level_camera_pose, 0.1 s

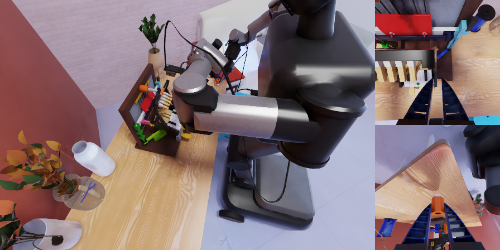R 212 740 889, -36 87 -35, 70 0 -72, 27. L -50 563 569, -46 87 18, 26 -6 96, 18. Camera 796, -1 83 56, 100 1 0
R553685472464587465570500428027 L487641392454587518526494596018

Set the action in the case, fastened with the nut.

R553685472464587465570500428000 L497639391482592535522469593018
